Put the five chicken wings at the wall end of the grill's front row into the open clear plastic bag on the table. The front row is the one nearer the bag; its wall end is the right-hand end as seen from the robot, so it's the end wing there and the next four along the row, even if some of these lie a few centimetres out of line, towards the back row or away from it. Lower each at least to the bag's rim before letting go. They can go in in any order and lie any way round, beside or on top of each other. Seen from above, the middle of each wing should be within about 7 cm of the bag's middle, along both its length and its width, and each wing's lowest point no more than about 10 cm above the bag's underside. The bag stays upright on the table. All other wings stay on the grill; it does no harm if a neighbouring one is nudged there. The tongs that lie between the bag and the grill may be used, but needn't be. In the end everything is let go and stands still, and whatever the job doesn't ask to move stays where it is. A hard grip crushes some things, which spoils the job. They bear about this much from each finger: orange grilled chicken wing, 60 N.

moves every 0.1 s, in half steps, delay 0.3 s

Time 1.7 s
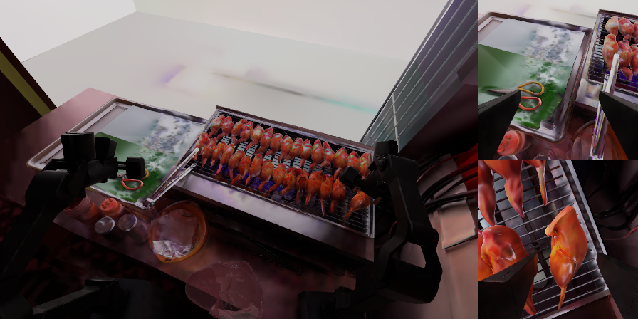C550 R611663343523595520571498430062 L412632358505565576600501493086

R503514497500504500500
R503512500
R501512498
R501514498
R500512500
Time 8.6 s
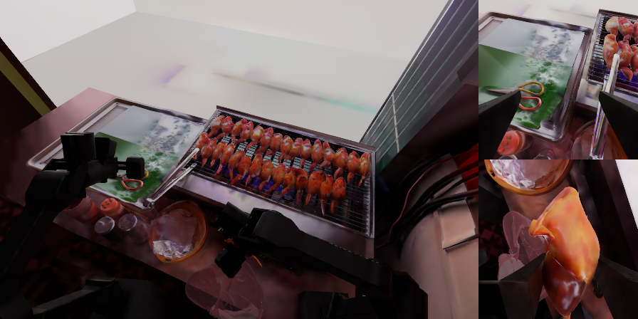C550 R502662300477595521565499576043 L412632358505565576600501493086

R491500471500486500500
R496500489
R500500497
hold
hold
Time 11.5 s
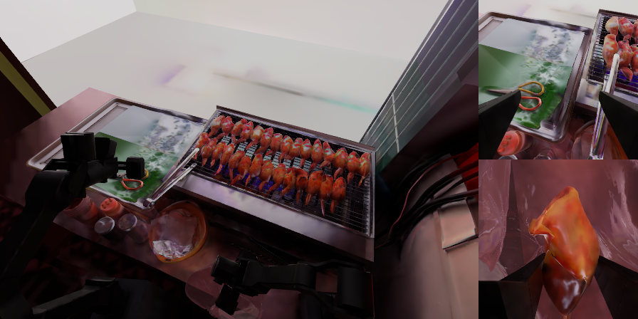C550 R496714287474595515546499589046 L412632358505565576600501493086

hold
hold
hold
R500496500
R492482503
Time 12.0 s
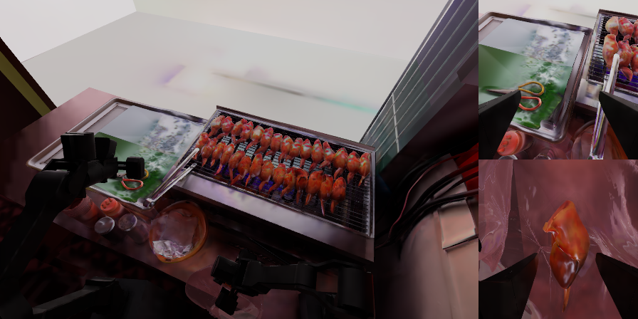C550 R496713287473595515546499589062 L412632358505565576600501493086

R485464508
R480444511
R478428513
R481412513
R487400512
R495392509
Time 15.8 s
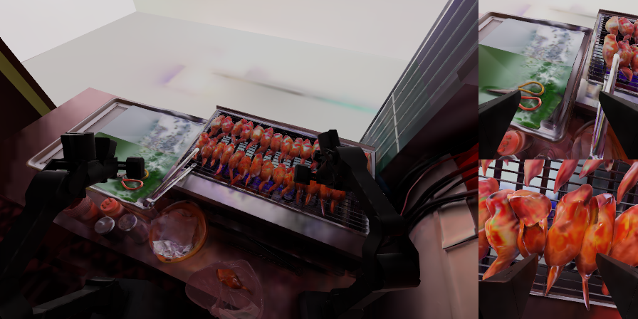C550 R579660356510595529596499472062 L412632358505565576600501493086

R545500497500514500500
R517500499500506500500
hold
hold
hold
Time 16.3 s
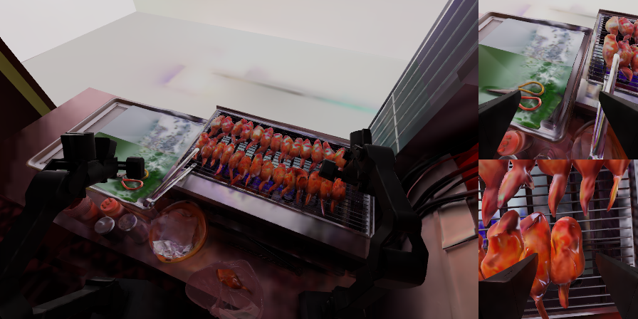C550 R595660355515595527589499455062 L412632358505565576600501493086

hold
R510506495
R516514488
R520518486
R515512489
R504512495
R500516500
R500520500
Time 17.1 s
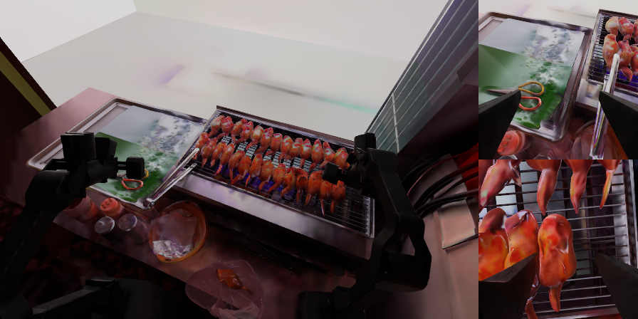C550 R598663353515595526589499454062 L412632358505565576600501493086

R501518498
R503518497
R503510497
R505510497
R505510497
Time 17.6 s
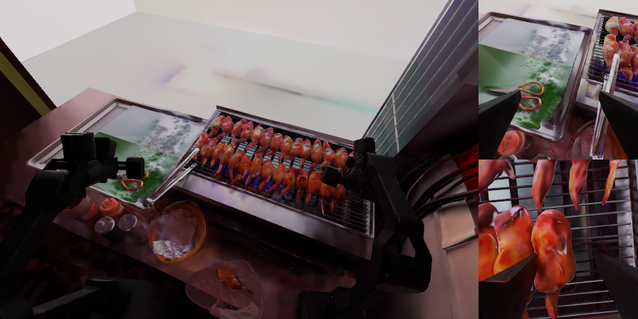C550 R599667352515595526589499454062 L412632358505565576600501493086

R507510498
R504508498
R504508498
R503508497
R503508497
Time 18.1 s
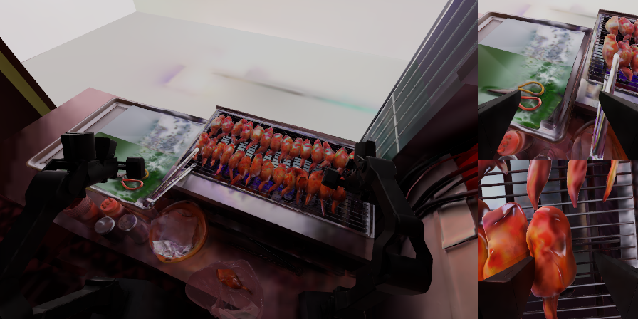C550 R600669352515595527589499454062 L412632358505565576600501493086

R504508498
R504510498
R501508498
R501508498
R501508498
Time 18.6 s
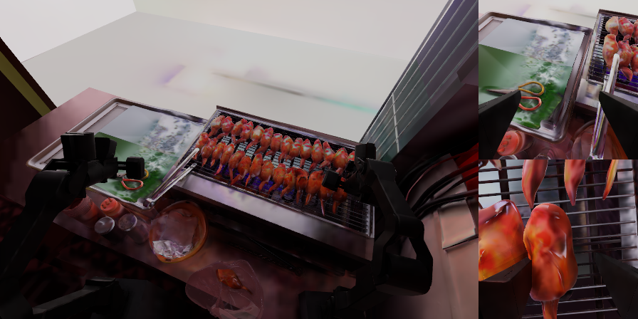C550 R600671351515595527589499454062 L412632358505565576600501493086

R500510500
R501512498
R501510498
R501508498
R500504500
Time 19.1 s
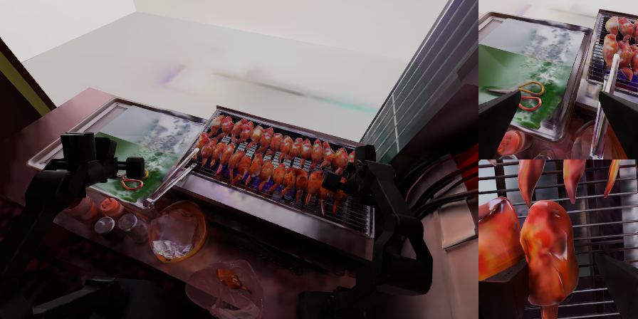C550 R601673351515595527589499454062 L412632358505565576600501493086

hold
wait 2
R500500500500500500494
R500500500500500500494
R500498500500500500488
R500498500500500500488
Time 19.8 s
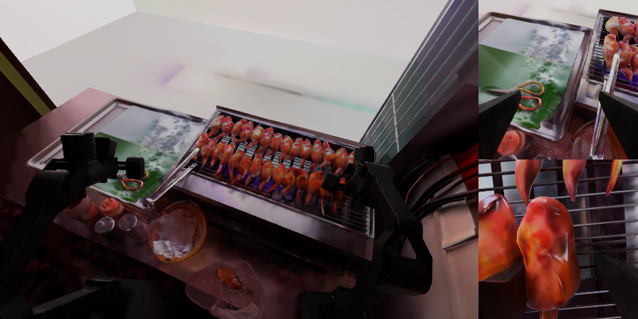C550 R601674351515595527589499454060 L412632358505565576600501493086

R500500500500500500488
R500500500500500500488
R500488500500500500494
R500474500501500498488
R500468500500500500488
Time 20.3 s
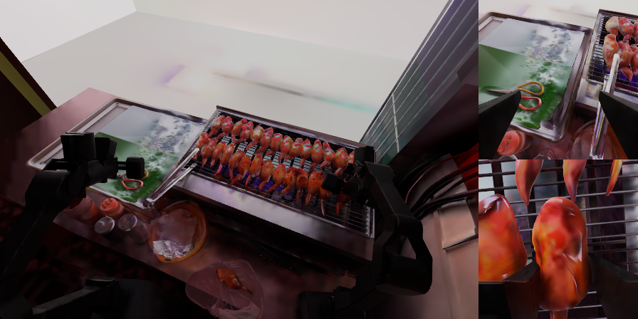C550 R601674351515595527589499454039 L412632358505565576600501493086

R500468500500500500494
R502468501500500500488
R500470500500500500494
R500478500501500498494
R500478500500500500494
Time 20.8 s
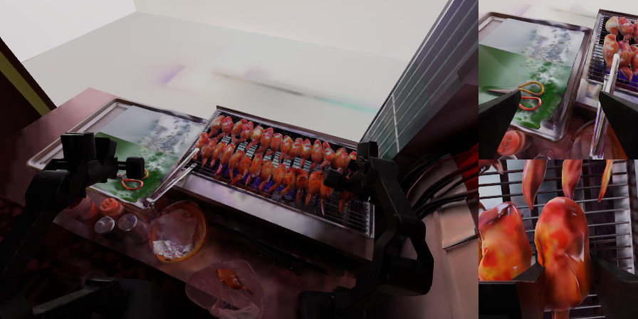C550 R601668351515595527589499454032 L412632358505565576600501493086

R500474500500500500504
R500468500
R500470500
R500468500
R500470500
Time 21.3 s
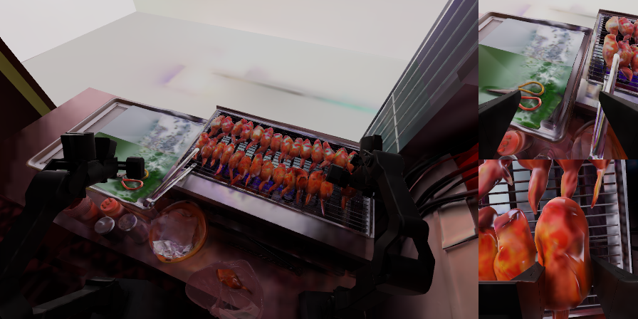C550 R601662351515595526589499454032 L412632358505565576600501493086

R500480500
R500490500
hold
hold
hold
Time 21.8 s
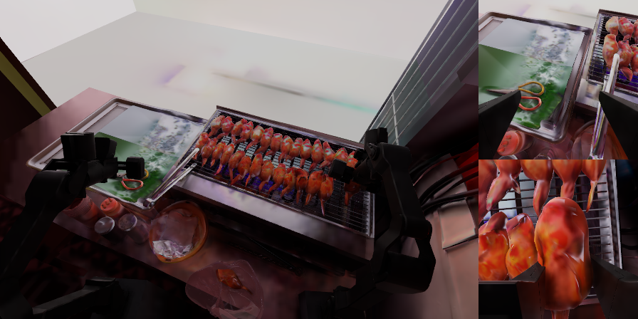C550 R601655351515595527589499454032 L412632358505565576600501493086

R495500503
R479500506500494500500
R455502509500488500500
R430504510500482500500
R407506509500478500500
R388504506500472500500
R374506499500468500500
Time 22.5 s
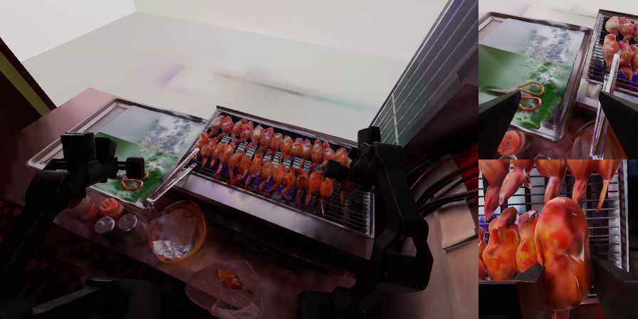C550 R593656353513595527592498461032 L412632358505565576600501493086

R357506487500464500500
R349508475500462500500
R344508460500460500500
R342508444499458502500
R345508428500456500500
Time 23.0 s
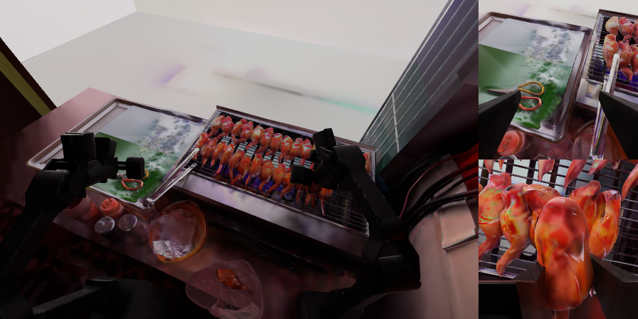C550 R564657352506595530599498486032 L412632358505565576600501493086

R350508414500454500500
R361510400500454500500
R375510391500456500500
R388508381502456501500
R402506378502458501500
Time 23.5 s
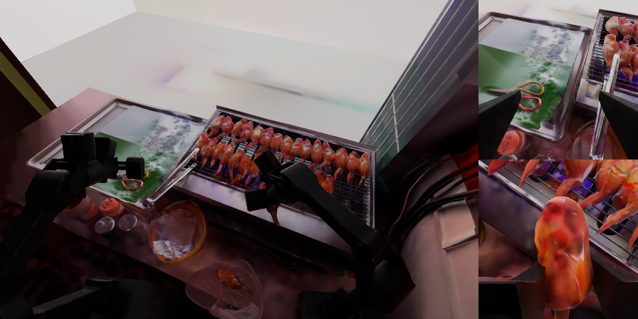C550 R526659335494595530597498524032 L412632358505565576600501493086

R421508378500460500500
R435508383500464500500
R448508389500466500500
R462506401500470500500
R474504414500474500500
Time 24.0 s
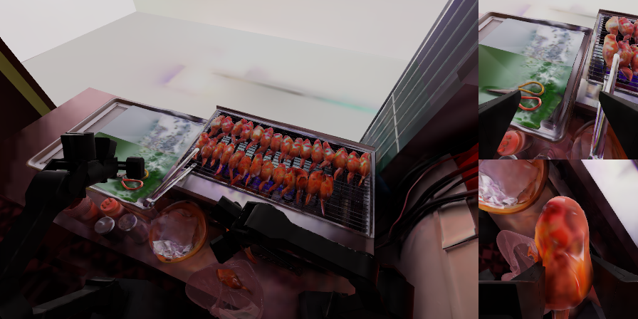C550 R500661302483595525580498560032 L412632358505565576600501493086

R484504430500480500500
R489502448502486501500
R494502471502492501500
R498502487
hold
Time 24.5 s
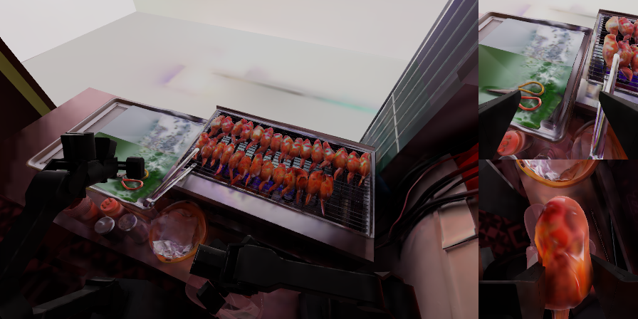C550 R493662282478595522565498576032 L412632358505565576600501493086

hold
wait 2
R497506500
R490524502
R483552504
R479578503
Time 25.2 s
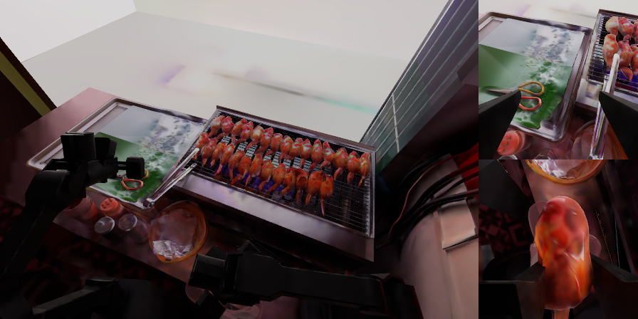C550 R493663281477595522564498576032 L412632358505565576600501493086

R477596502498502499500
R483608501
R493614502
R503612500500502500500
R513606498
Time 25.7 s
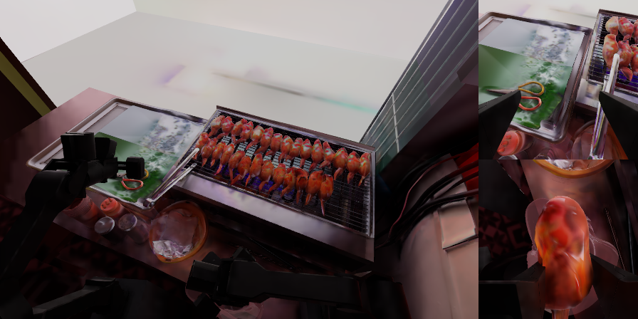C550 R489679281478595522565498576032 L412632358505565576600501493086

R518594495
R520578496
R518558497500502500500
R514534499
R506514500
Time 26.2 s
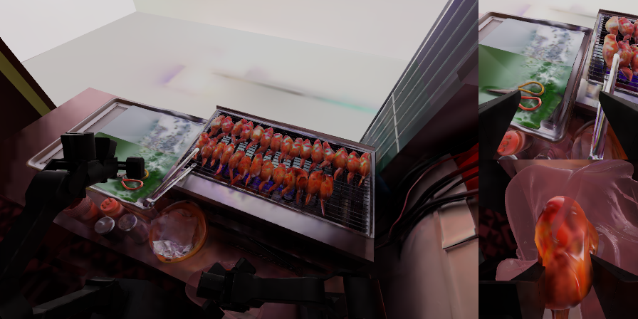C550 R492707280478595522566498575032 L412632358505565576600501493086

hold
hold
hold
hold
R500500500500500500530
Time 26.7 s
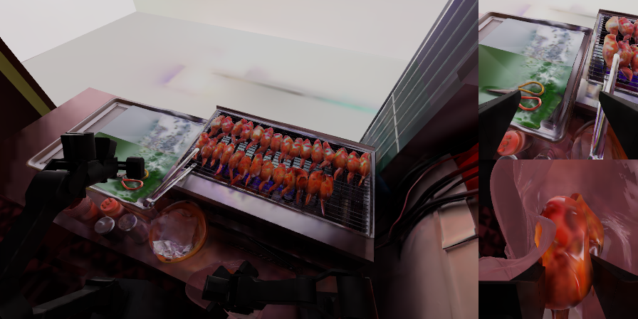C550 R494711280478595522566498575032 L412632358505565576600501493086

R500498500500500500530
R500500500500500500520
hold
hold
hold
hold
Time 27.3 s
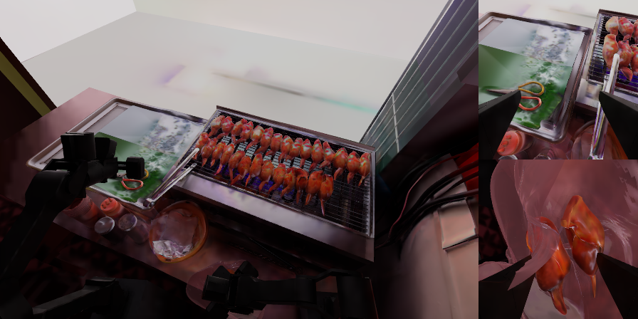C550 R494711280478595522566498575063 L412632358505565576600501493086

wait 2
R497494500
R492478503
R485452505
R478428507
R479408509
R485394508
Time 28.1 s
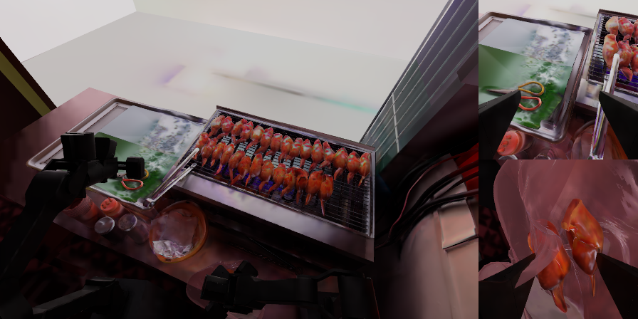C550 R493708280478595522566498575063 L412632358505565576600501493086

R495384506
R506380505
R517382504
R524392503
R528408498
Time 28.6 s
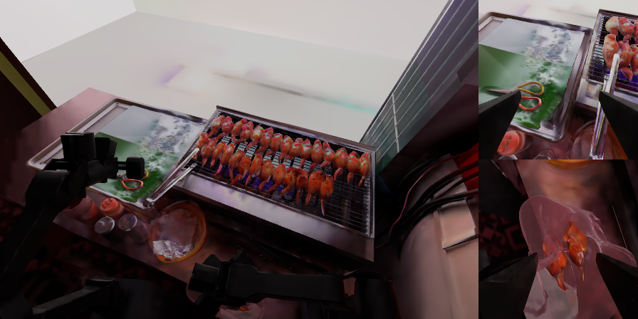C550 R489681282478595522567498575063 L412632358505565576600501493086

R525430498
R515458498
R506484500
hold
hold
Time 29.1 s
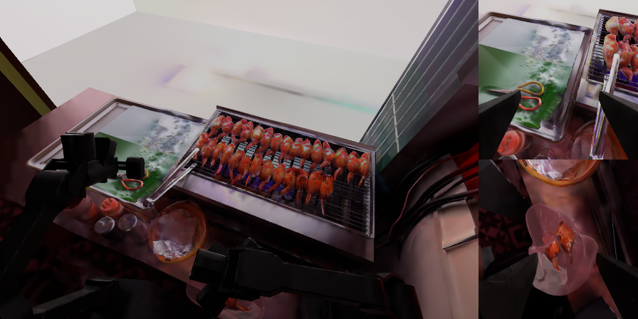C550 R494661282478595522567498574063 L412632358505565576600501493086

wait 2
R500500506500502500500
R504500522500508500500
R509498545500514500500
R516498567500522500500
R524498585500528500500
R534500601500532500500
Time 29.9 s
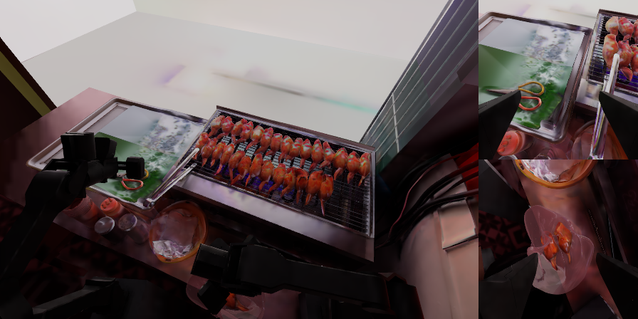C550 R495660287479595523570498571063 L412632358505565576600501493086

R546498614500536500500
R562500623500542500500
R578500626500546500500
R595500628500548500500
R612498624500548500500
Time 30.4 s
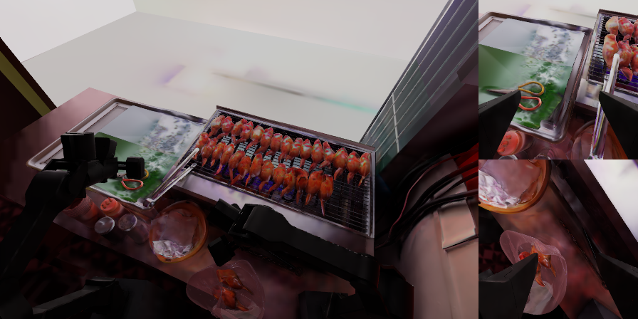C550 R505659312487595528588498548063 L412632358505565576600501493086

R626500615500548500500
R639500605500548500500
R647500591500548500500
R648500573500546500500
R647502559500544500500
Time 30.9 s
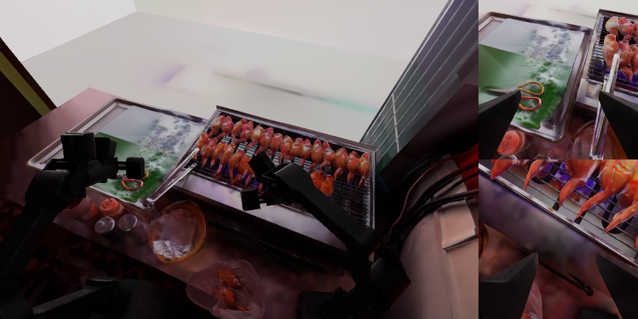C550 R533660342499595531600498507063 L412632358505565576600501493086

R640502543500540500500
R631500529500536500500
R615500518500530500500
R594500511502524501500
R568502504500518500500
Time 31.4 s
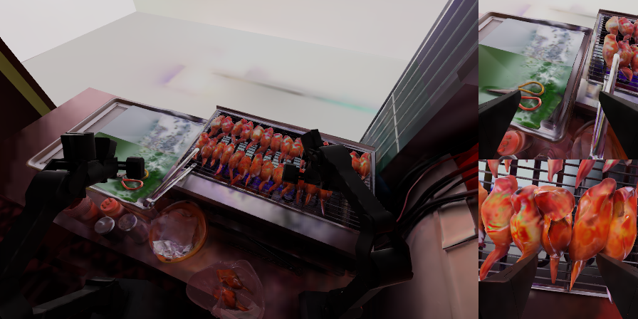C550 R566660356510595529596498473063 L412632358505565576600501493086

R538500502500512500500
R514500502
hold
hold
hold
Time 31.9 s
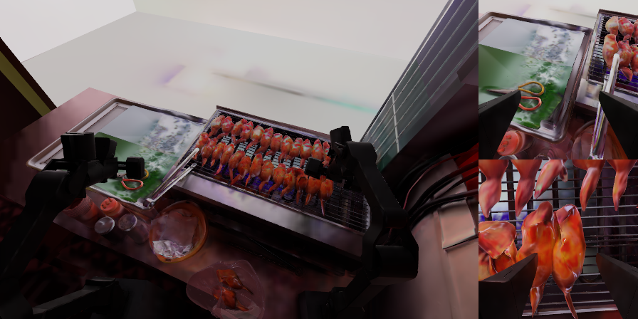C550 R584660358514595527591498458063 L412632358505565576600501493086

hold
R505510494500502500500
R511520491500506500500
R513524488500508500500
R512520489500508500500
R508514491
R505514497
R504516498
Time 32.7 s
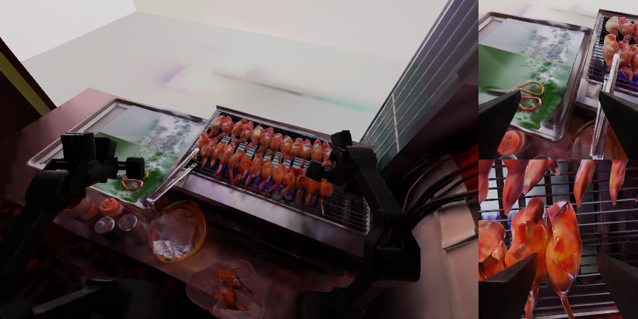C550 R585664356515595526589498454063 L412632358505565576600501493086

R503512497
R507512495
R510510495
R511510494
R508512494
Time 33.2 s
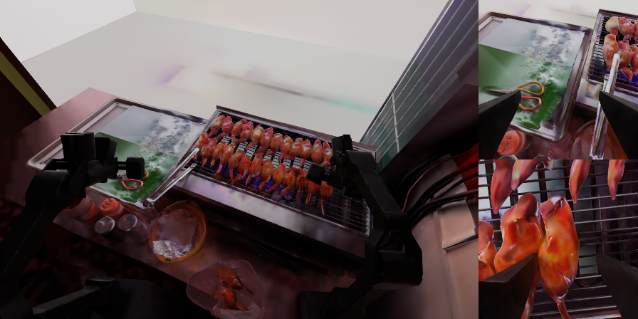C550 R586667355516595527588499453063 L412632358505565576600501493086

R507510495
R505508497
R505508497
R503506497
R503508497
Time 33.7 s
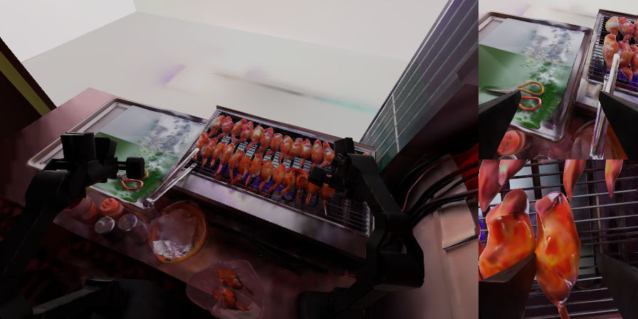C550 R588669354515595526588499453063 L412632358505565576600501493086

R503508497
R501510498
R501510498
R504510498
R504510498
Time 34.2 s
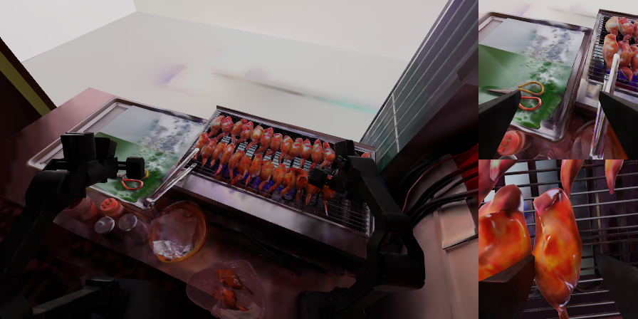C550 R589671354515595526588499453063 L412632358505565576600501493086

R503510500
R501510498
R501508498
R501504498
hold
